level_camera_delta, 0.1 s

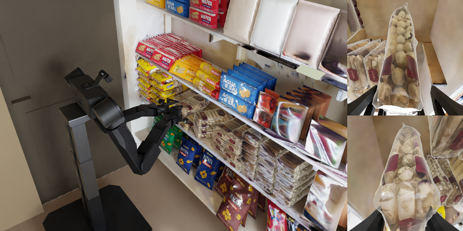R 49 1109 1684, 55 1 84, 0 100 -1, 50. L 23 1105 1718, 97 0 26, 0 -100 0, 68. Base. Camera 1321, 0 56 83, 100 0 0

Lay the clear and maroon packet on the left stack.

R500500500500500500494 L504502504501499500500 B500500500
